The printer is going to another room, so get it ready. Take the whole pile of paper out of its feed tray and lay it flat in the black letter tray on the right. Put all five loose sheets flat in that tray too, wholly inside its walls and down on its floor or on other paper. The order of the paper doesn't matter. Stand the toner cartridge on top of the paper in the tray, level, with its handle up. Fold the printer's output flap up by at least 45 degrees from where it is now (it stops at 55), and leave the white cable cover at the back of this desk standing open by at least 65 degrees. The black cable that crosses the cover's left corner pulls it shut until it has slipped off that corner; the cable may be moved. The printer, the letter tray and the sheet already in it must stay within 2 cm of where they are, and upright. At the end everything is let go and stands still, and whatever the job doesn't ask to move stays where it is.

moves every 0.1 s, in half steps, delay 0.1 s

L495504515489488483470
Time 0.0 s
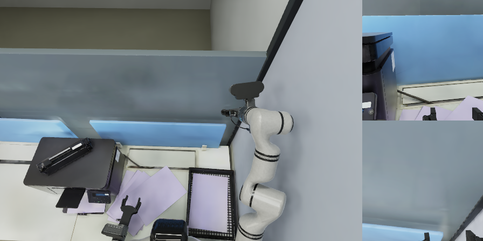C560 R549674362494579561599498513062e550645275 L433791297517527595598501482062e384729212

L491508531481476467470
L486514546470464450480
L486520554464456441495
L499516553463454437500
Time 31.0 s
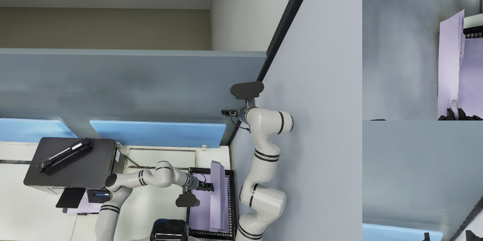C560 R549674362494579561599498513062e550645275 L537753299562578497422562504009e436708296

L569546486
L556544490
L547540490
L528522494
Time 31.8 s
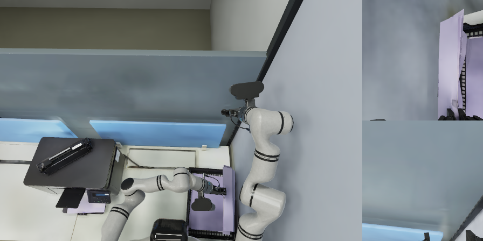C560 R549674362494579561599498513062e550645275 L551764297563578496423563505009e448713292

hold
hold
hold
hold
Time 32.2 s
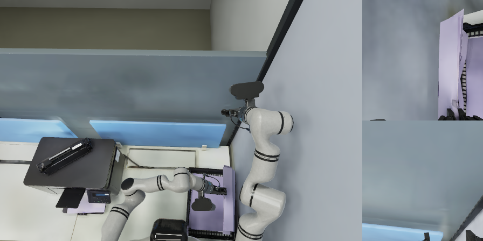C560 R549674362494579561599498513062e550645275 L552764297563577496423563505009e448713292

hold
hold
hold
hold
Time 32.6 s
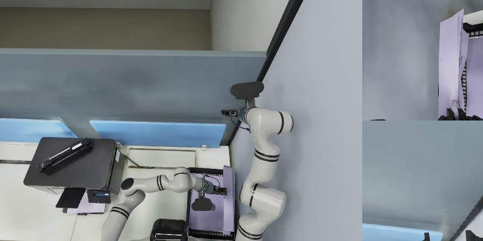C560 R549674362494579561599498513062e550645275 L552763297563577496423563505009e448713292

hold
hold
hold
hold
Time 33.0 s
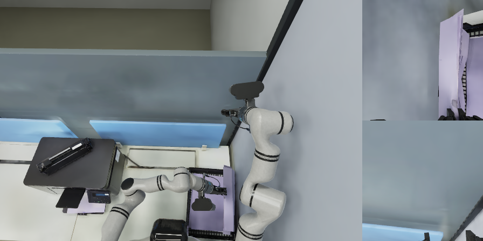C560 R549674362494579561599498513062e550645275 L552763297563577496423563505009e448713292

hold
hold
hold
hold
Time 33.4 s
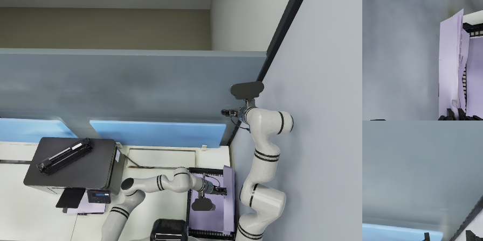C560 R549674362494579561599498513062e550645275 L552763297563577496423563505009e448713292

hold
hold
hold
hold
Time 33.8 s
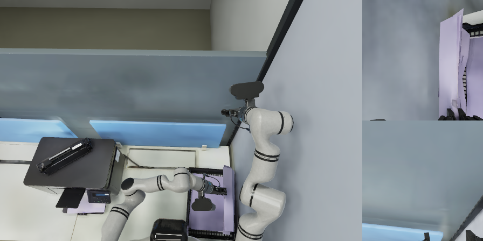C560 R549674362494579561599498513062e550645275 L552763297563577496423563505009e448713292

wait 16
L506514499
L515530499
L525534497
L534528495
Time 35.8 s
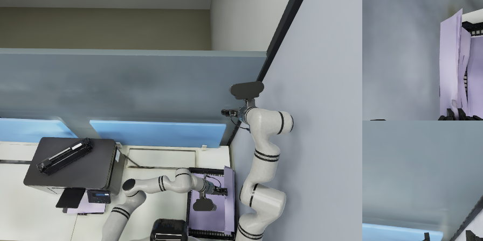C560 R549674362494579561599498513062e550645275 L554767297563577496423563505009e450714291

L520530494500500502492e519488498
L501536496501500506492e510486502
L468534507501498513492
L447534509502498517492
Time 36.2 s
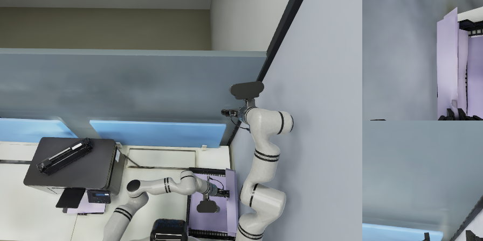C560 R549674362494579561599498513062e550645275 L556774296561579496421561505009e453713290

L428538509502500521492
L424538512501500523492
L422546512501498525492
L425552508502498527492
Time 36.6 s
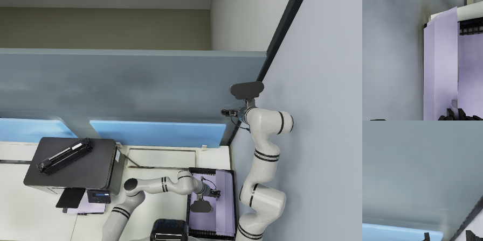C560 R549674362494579561599498513062e550645275 L543781297548587497413549506009e450712292

L439546507501498523492e497486505
L454534506502500517492e499486504
L478512507500500508492
L491502504
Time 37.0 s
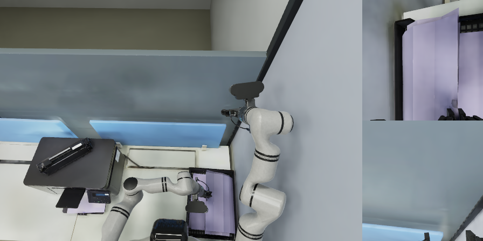C560 R549674362494579561599498513062e550645275 L532790298536593497407536506009e449710292

hold
hold
hold
hold
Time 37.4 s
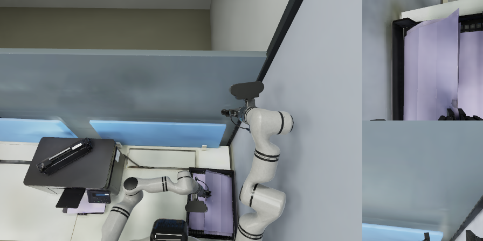C560 R549674362494579561599498513062e550645275 L531790298535594497407535506009e449710293

hold
hold
hold
hold
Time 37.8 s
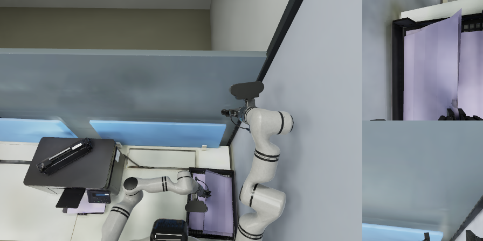C560 R549674362494579561599498513062e550645275 L531790298535594497407535506009e449710293

hold
hold
hold
hold
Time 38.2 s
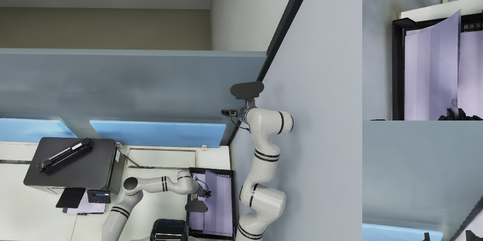C560 R549674362494579561599498513062e550645275 L531790298535594497407535506009e449710293

hold
hold
hold
hold
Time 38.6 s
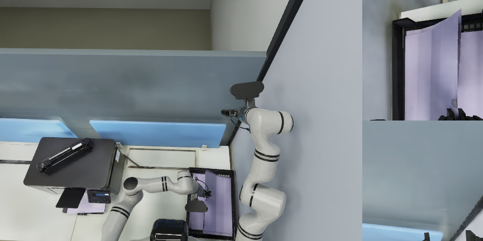C560 R549674362494579561599498513062e550645275 L531790298535594497407535506009e449710293

hold
hold
hold
L485522501502500509492
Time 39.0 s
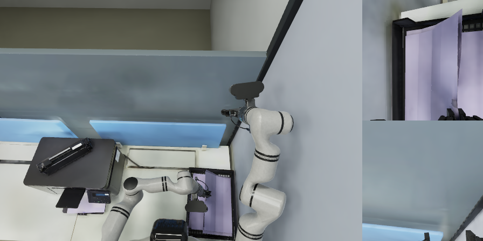C560 R549674362494579561599498513062e550645275 L531790298535594497407535506009e450710292

L473544502502500517492
L458568503503500525492
L456576503502500527492
L464574498501500525492
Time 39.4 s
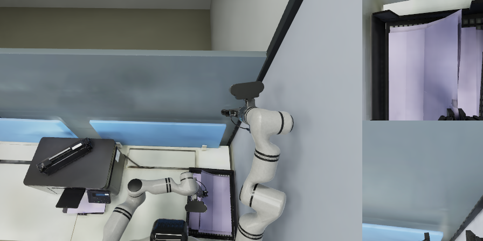C560 R549674362494579561599498513062e550645275 L525799300523597499403523506009e454711290

L475566494500502520492
L481556492501502515492
L486548491500502510492
L495528495e521500486
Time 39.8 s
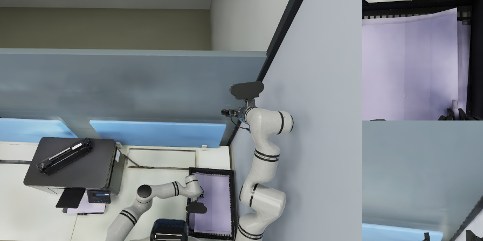C560 R549674362494579561599498513062e550645275 L519812300510600500401510506009e461714286

L499510496e511494496
L505500497
L501500504
hold
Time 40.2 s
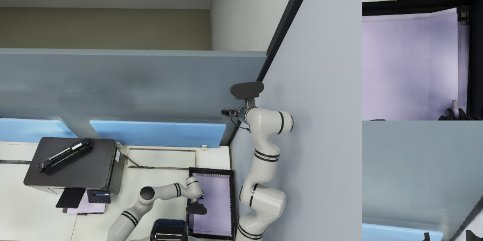C560 R549674362494579561599498513062e550645275 L518814299508600499401508507009e463714285

hold
hold
hold
L500500500500500500514
L500500500500500500507
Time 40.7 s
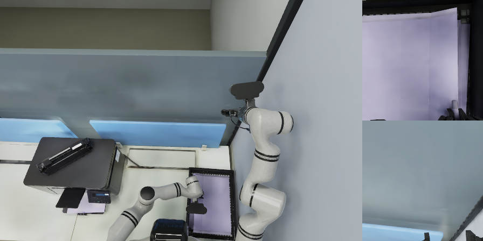C560 R549674362494579561599498513062e550645275 L519814300508600499401508507009e464714285

L500500500500500500505
hold
hold
hold
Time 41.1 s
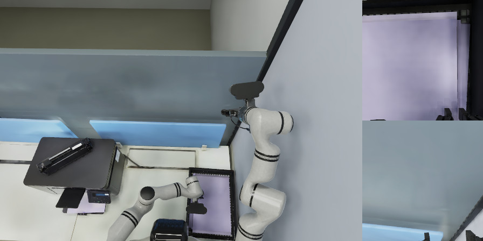C560 R549674362494579561599498513062e550645275 L519814300508600499401508507016e464714285

hold
hold
hold
hold
L498468498500508498524
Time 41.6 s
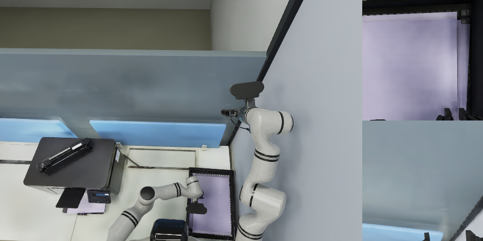C560 R549674362494579561599498513062e550645275 L519814300508600499401508507016e463714285

L499436496499514496524
L466422525504534499517
L438424550512552503500
L408458572518556512500
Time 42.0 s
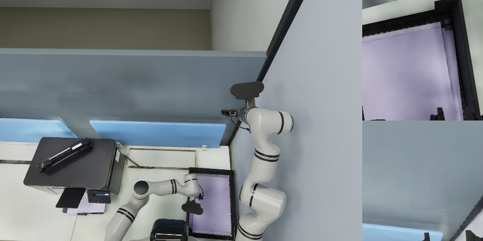C560 R549674362494579561599498513062e550645275 L516802300510600499404510528040e457709290

L396494584523558517500
L389510586524560520500
L391510585523562517500
L393510585523560517500
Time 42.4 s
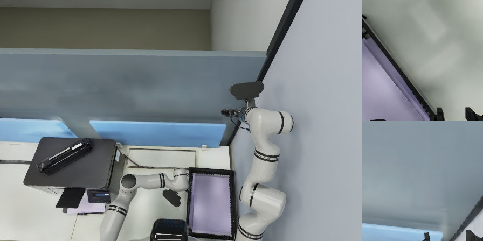C560 R549674362494579561599498513062e550645275 L496800315501599512427492568040e445704295

L391510585525560518500
L393508585525560518500
L391508585525560518500e407504496
L396510582523556517500e408508490
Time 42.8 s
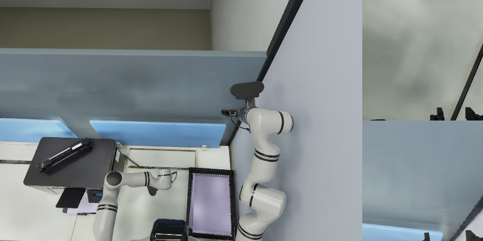C560 R549674362494579561599498513062e550645275 L476802332498596529468471590040e430702297

L398516574521552517500
L426528559514534509500
L447542548507518506500
L472548533503508503500
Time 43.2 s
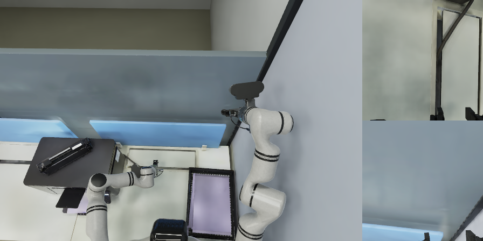C560 R549674362494579561599498513062e550645275 L459807346501591541502459591040e416704295

L483550523
L497532505
L498514498
L501504496
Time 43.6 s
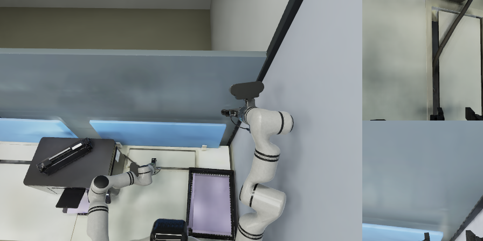C560 R549674362494579561599498513062e550645275 L456814350501590543504457590040e416709294

L498504498
L496502499
L496502499
L496502499
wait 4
L499508504
L501516506
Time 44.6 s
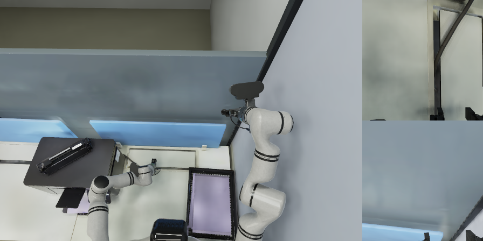C560 R549674362494579561599498513062e550645275 L456814350501590543504457590040e417709294

L503520505
L505520503
L503520505
L505522503
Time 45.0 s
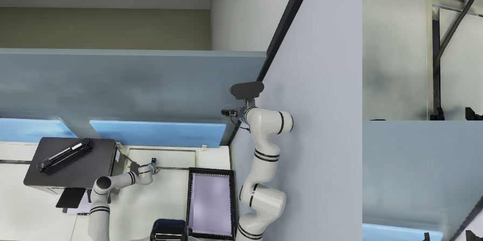C560 R549674362494579561599498513062e550645275 L456818352500590543504457590040e418712293

L505522503
L505520503
L500500500
L500500500
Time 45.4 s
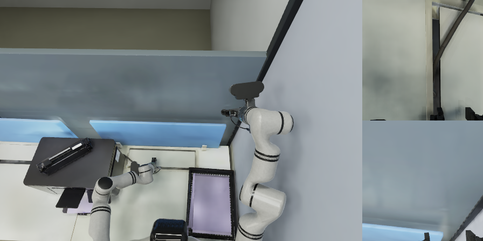C560 R549674362494579561599498513062e550645275 L456818353500591543504458590040e419713293

L498494502
L501492496
L502494498
L499496504
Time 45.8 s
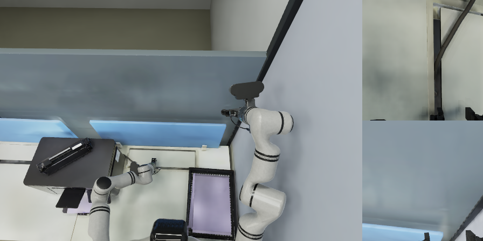C560 R549674362494579561599498513062e550645275 L455818352501591542504458591040e418712293

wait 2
L503496495
L505496489500498498500
L505498489
L497500495
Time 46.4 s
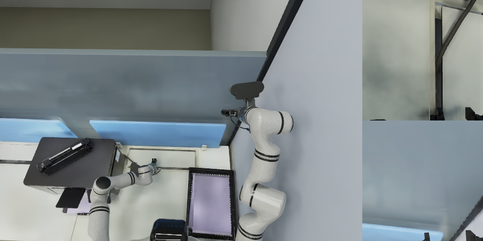C560 R549674362494579561599498513062e550645275 L456817351501591542503458591040e417711293

hold
L498502502
L500506502
L499510504
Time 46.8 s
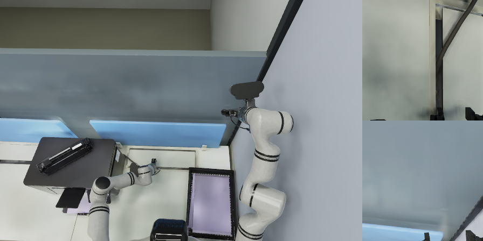C560 R549674362494579561599498513062e550645275 L456817351501590543503457590040e417712293

L504512501
L504512501
L504512501
L502508498
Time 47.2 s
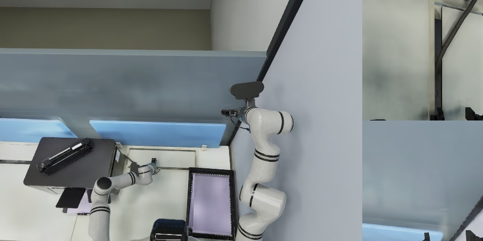C560 R549674362494579561599498513062e550645275 L456819352501590543503457590040e418713293

L501504496
L501502496
L501502496
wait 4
L502502502
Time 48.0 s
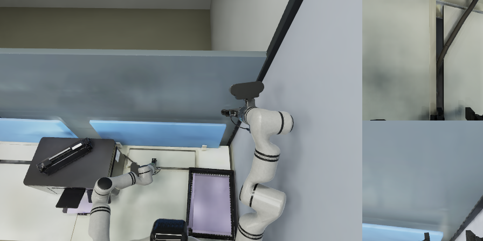C560 R549674362494579561599498513062e550645275 L456819352501591543503457590040e418713293

L501502506
L501504506
L503506505
L505506505
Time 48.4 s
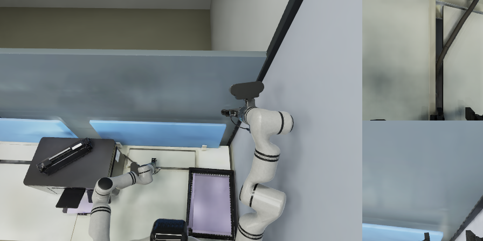C560 R549674362494579561599498513062e550645275 L455820353501591542502458591040e419714293

L503506503
L503504503
L502500500
hold
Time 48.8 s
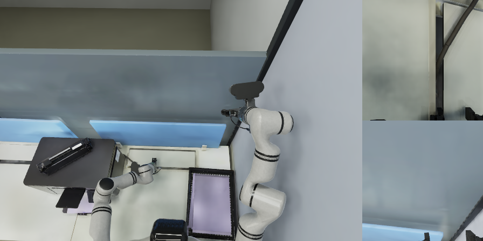C560 R549674362494579561599498513062e550645275 L456821353501591542502458591040e420714293

hold
hold
hold
L498494508506500501500
L499488512510500500500
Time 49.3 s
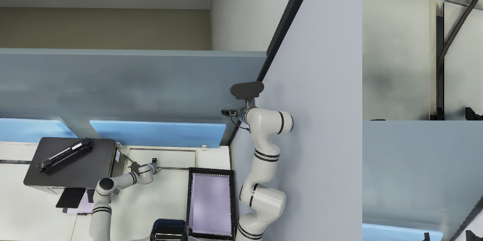C560 R549674362494579561599498513062e550645275 L456821353501590543502457590040e419715292

L500482508523502499500
L500474508535502499500
L500470508541506501500
L498470508543504501500
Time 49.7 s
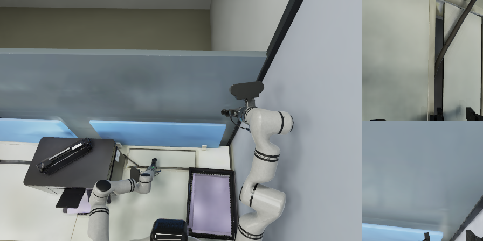C560 R549674362494579561599498513062e550645275 L456818353502582557501443582042e415718290

L498468508543502501500
L498466508543502501500
L500462510543500501500
L499460512543500501500
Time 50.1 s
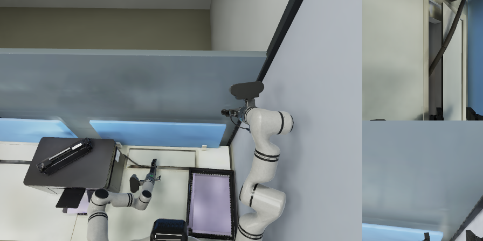C560 R549674362494579561599498513062e550645275 L456814353503564577501423564042e412728282

L499458512543500501500
L499454514545500502500
L501454515543500501500e522548456
L501454515541500501500e528542457
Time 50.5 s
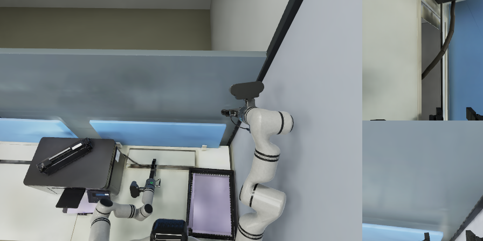C560 R549674362494579561599498513062e550645275 L456810352503542591501409542043e414738274

L499462514529500500500
L499468512516500501500
L499472514510498502500
L499474514508498502500
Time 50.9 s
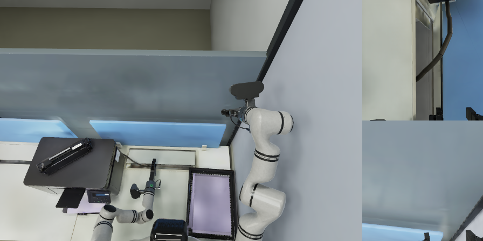C560 R549674362494579561599498513062e550645275 L456808353504531595501405531043e417743269

L499474512508498500500
L499474512508500500500
L499474512508500500500
L500482510506500501500
